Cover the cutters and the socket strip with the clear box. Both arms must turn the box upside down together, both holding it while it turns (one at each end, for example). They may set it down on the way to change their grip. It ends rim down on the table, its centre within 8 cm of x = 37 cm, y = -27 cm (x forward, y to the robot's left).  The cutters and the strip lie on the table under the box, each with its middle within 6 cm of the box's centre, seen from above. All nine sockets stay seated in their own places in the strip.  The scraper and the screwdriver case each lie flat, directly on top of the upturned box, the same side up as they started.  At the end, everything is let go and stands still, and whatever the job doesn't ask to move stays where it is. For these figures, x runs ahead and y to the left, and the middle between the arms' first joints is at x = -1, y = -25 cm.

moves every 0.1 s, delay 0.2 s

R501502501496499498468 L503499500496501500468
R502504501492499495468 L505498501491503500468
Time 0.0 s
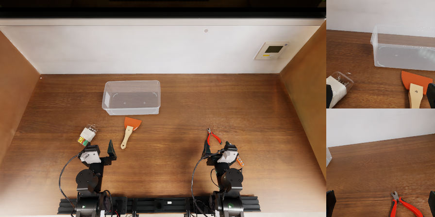C562 R556686306499519598599512499095 L427686305491517598599495510094

R503506503485497491485 L509492503484505501485
R504498504483495487500 L513476506483507501500
R506493510480491485500 L519470514479510502500
R507496515476487484500 L521473521475512502500
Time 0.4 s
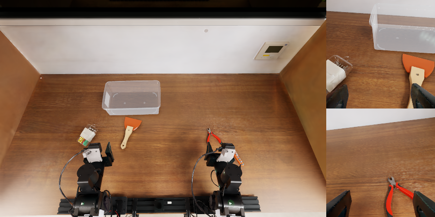C562 R557693306500535594600509497063 L428692305493535593600496509063

R509503520473483487500 L525480529471513503500
R510506524474479490500 L528485535471514503500
R509506526479479494500 L531492539472515503500
R508505526484479497500 L531498541474514503500
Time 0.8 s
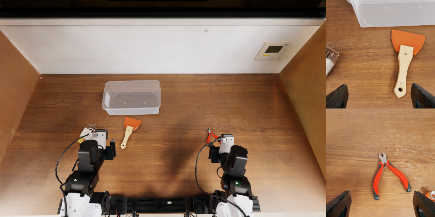C562 R561699308498567575600498504063 L434691309501569572600501498063

R506502522491482499500 L529502537479513502500
R506497521496486499500 L527503534484511501500
R503491516501489499500 L522501526489508500500
R501488514504493499500 L519499521493507499500
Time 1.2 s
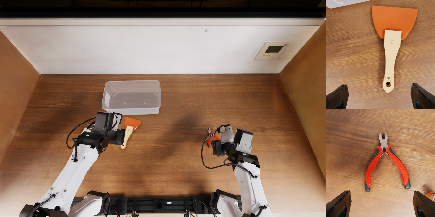C562 R564706312488584553598502520063 L443696319504592540599503484063

R501487511505495500500 L513494516499504498500
R501487511505497500500 L509490513502503497500
R501487511505497500500 L508488511503502497500
R501487511504498500500 L507488511504502497500
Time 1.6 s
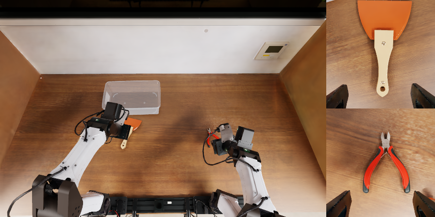C562 R564707313485585550597502525063 L446700322504596528598503479063

R501489509504498500500 L507489510503502498500
R501494506 L506490510503502498500
R500498502 L506492508503501498500
L504496504
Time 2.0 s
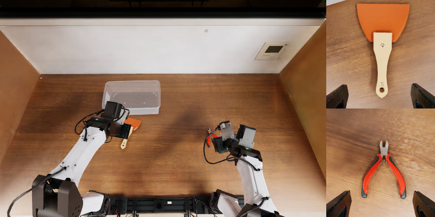C562 R565704316484583553596501527063 L447698323505595530597502478063

R501498502 L503498502
L501498502
L500498502
L500499502
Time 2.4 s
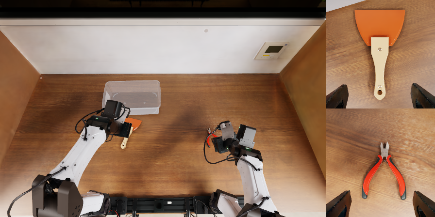C562 R565704316484583553596501528063 L448697324506595531597501477063

L500499502
hold
hold
hold
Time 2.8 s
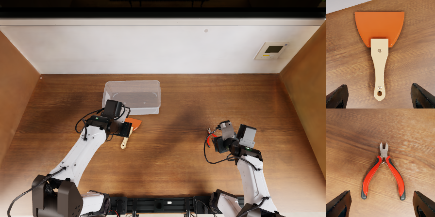C562 R565704316484583554596501528063 L448697325507595531597501477063

R499506505 L500507503
R498511509 L501515505
R495521515 L502530507
R493528517497502501500 L503544505496500501500
R490536516495502501500 L502558499493501501500
R491540513495503501500 L501564495492500502500
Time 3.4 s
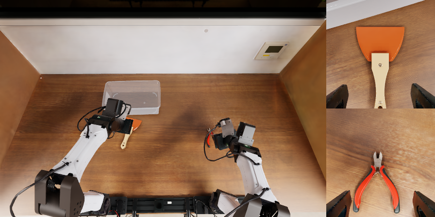C562 R566706322484581557596499528063 L450699331508592537597501477063

R493539507495503500500 L499557490493500502500
R493539500494503500500 L498550486493500502500
R493535493493503500500 L496540484494500502500
R493532489493502501500 L496534485494500502500
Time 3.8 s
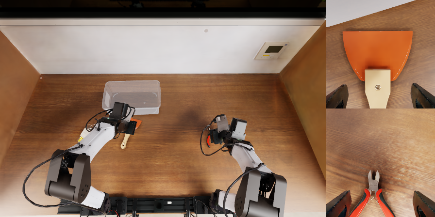C562 R564715331484580558596499528063 L451715335508593536597501476063

R494524487493502501500 L496525484494500502500
R494519486494502500500 L496518484495500501500
R494515485494501500500 L496514485495500501500
R494515485494501500500 L496513485495500501500
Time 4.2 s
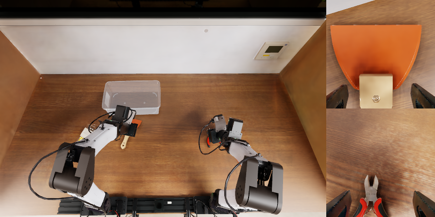C562 R564720333484580557596499527063 L451721335508593535597501476063

R495515485494501500500 L496512485495500501500
R495515485494501500500 L496512485495500501500
R496512487495501500500 L496510488496500501500
R498507492497501500500 L497506492
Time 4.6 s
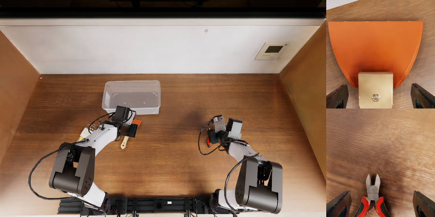C562 R563721332485581556596500527063 L451723333508594534597501476063

R499503496 L498504496
R500501498 L499502497
L499501498
L499501499
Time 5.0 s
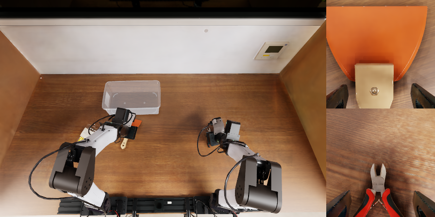C562 R563724329485583554597500526063 L451724331507595532597501476063

hold
hold
hold
R499500500500500500460 L500500500500500500460
R500500500500500500460 L500500500500500500460
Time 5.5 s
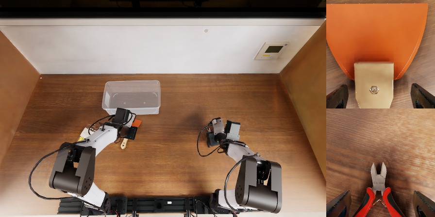C562 R563724329485583554597501526063 L450724331507595531597501476063

R500500500500500500460 L500500500500500500460
R504500500500501499474 L500500500500500500467
R503500500500501499476 L500500500500500500467
R503500500500501499476 L500500500500500500467
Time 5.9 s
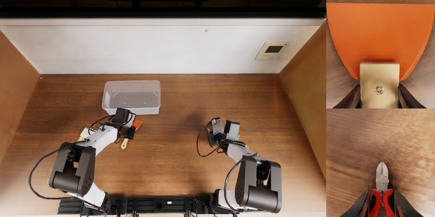C562 R562724329483583554596502527026 L450725331507595531597501476034

R502500500500501499476
R502491500 L500491500
R502482500 L500482500
R495467504 L499476491501492500490
R486454512504502500490 L497471485504484500490
R463455525508506500490 L494473474506472500490
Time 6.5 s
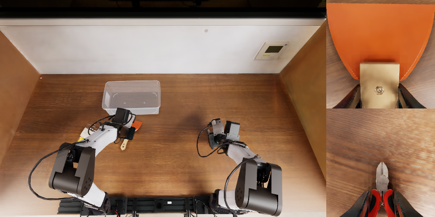C562 R562723326485586549597502526026 L450724328506596527597500476034

R443462532510510500490 L491480461506463501490
R429475530507514501490 L488487457505459501490
R429481529506519502490 L486490459505457501490
R429483531506522502490 L487498472506463501490
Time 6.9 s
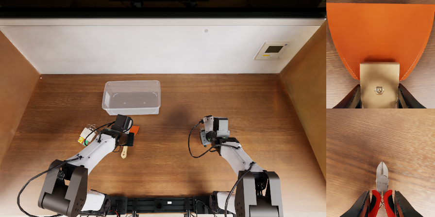C562 R548716328487586549597500526026 L449719316500596527600501497034

R429485531506524503490 L489507482507469501490
R428485530506524503490 L491512493507479502490
R428485529507523503490 L493511501506486502490
R434490527507521504490 L495504506506492502490
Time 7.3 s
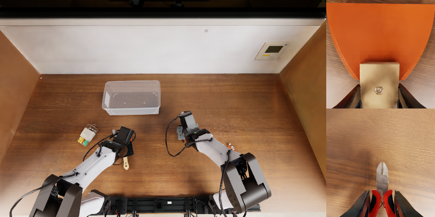C562 R522716333496586550599497514025 L447722304490596525596502528034

R441494525508519504490 L496501505504495502490
R462505520507515504490 L496498504504496502490
R478514516506511504490 L496498504503497502490
R490515512505507504490 L496498503503497502490
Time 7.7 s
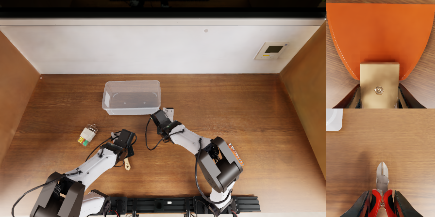C562 R502718339505586552600495498025 L446724304489596527594501535034

R492511511504504503490 L496498503503498502490
R493504507503502503490 L497498503503498502490
R495502504 L498498502
R495500504 L499498502
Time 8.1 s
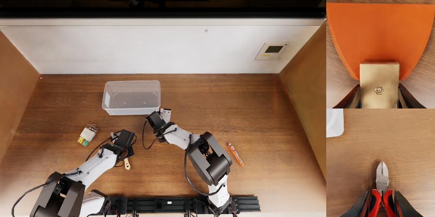C562 R499723341507584554600497491025 L445724304487595528593502536034

R496501503 L500497502
R496501503 L501498502
R496501503 L502498502
R496500502 L502498501
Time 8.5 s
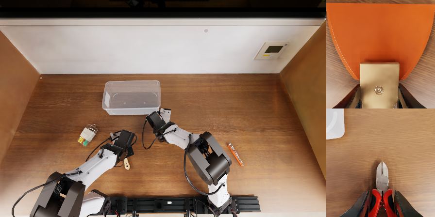C562 R499723342507584554600498490025 L445724304486595529593503537034

R496500502 L501498501
R497500502 L501498501
R497500502 L500498501
R497500502
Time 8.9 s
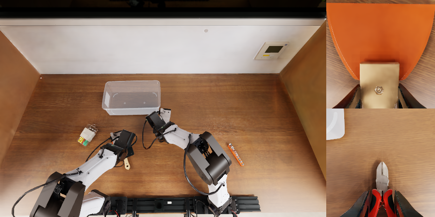C562 R499723342507583555599498490025 L445724304486595529593502537034

R497500502
R497500502
R497501502
R497500502
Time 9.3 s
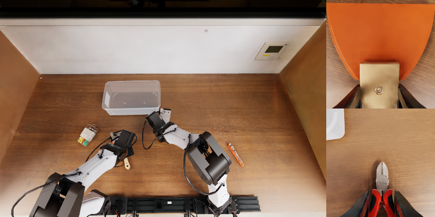C562 R499723342508583555599498490025 L445724305486594530593502537034

R497500502
R497500502500500501532 L500500500499500500529
R497500502500500501532 L500500500499500500529
R497500501500500501524 L501500500500500500524
R497496501
R498496501
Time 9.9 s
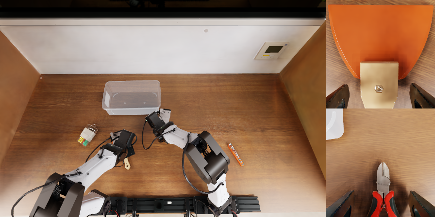C562 R499725342508583555599498489055 L445724305486594530593502537061

R498496500
R498488500 L500490501
R498479500 L500481500
R499463500 L505465512502503497500
R498448501502499502500 L510453524505505494500
R515444494504496504500 L520459548509516488473
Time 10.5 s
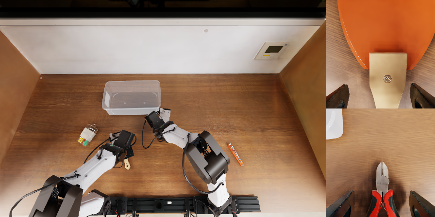C562 R499724341509584553599496489056 L444722302485595526593505537061

R533448486505493505500 L525470565512524484473
R557468471502490502488 L525477575514533485487
R573488465499489499488 L523481574515539487500
R577500461498487497494 L517477573520542490500
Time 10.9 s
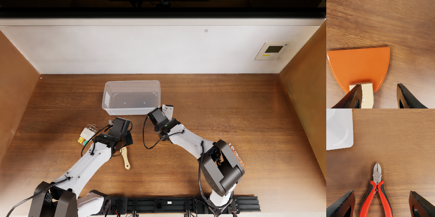C562 R503708339504582557600500493053 L448709319498592540596490526035

R573502459498485497500 L512473572525543493500
R569501459498483498500 L504471564528542499500
R567501459498482498500 L498471558531540503500
R565503458498481498500 L492472552533538507500
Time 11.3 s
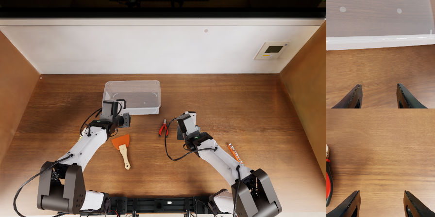C562 R529705328501582557600501498044 L450701345523580556597479490035

R562505456498479499500 L488473549534536509500
R558506456498477499500 L486477544534535511500
R554506457499476500500 L484478542535534512500
R550505459501474501500 L481482536536532514500
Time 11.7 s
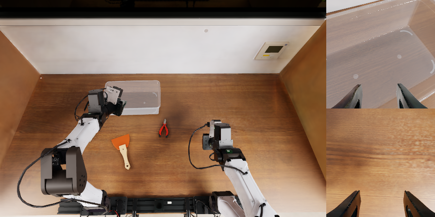C562 R556703316498583555600500504044 L444692364538559571589496456035

R548503461503472501500 L479485531537531515500
R544497469507472500500 L476490522536529518500
R545489479511472498500 L474493515536527519500
R540487486513475496500 L472496508537524521500
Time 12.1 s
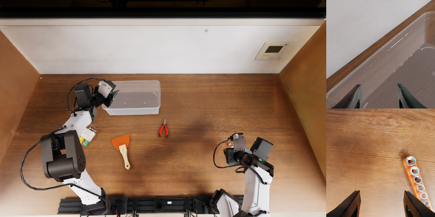C562 R578706299489588547599506512044 L433687378550537578574528439035

R535489488512478496500 L471499503538523522500
R524491492510482496500 L471504497536522524500
R518492495509486496500 L470508493535520524500
R508493498508490497500 L470510488536519526500
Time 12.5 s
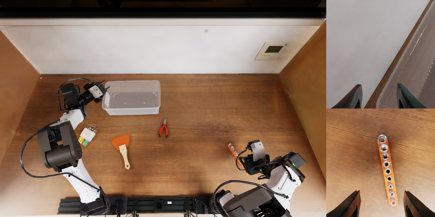C562 R593705292480585548596507528044 L421684383559518579552566446035

R502494500506493498500 L469514484536518526500
R497495501505496499500 L472520480534517526500
R497496502505497500500 L475525478531516525500
R497496502504498501500 L491535481523514519500
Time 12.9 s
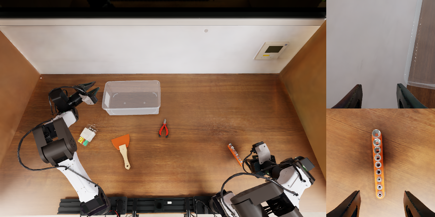C562 R597704291478584549593502537044 L408685381566505575524593473035

R497496502504499501500 L505541486517512514500
R498496501503500501500 L513539491509509508500
R498497500 L515535494503507503500
R499498500 L513524495500505501500
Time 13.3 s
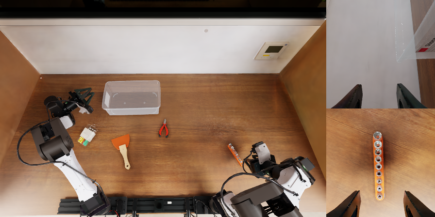C562 R596703291478583551592501539044 L402693377572500570503600497035

L511519495498505499500
L509517495498504499500
L508517495497504498500
L507517495497504498500
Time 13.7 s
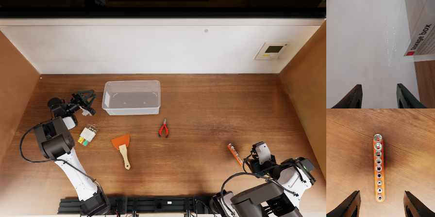C562 R596703292477582552592501539044 L404696377573500568500600501035

L507517495497504498500
L507515495497503498500
L505509496498502499500
L503504498
